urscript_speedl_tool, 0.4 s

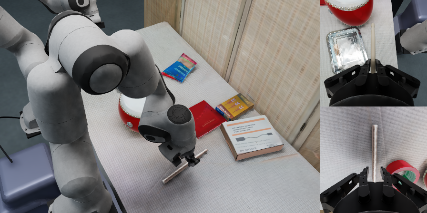R 113 951 601, 16 98 14, -63 -1 77, 36. L -298 844 1118, 9 92 -37, -91 -7 -42, 14. Camera 1006, 1 73 68, 100 -1 0

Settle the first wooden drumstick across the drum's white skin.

speedl(in_tool([0.010, 0.001, 0.037, 0.00, 0.00, 0.00]), a=5) # right
rq_move(147) # right
speedl(in_tool([0.000, 0.000, 0.000, 0.00, 0.00, 0.00]), a=5) # left
rq_move(255) # left
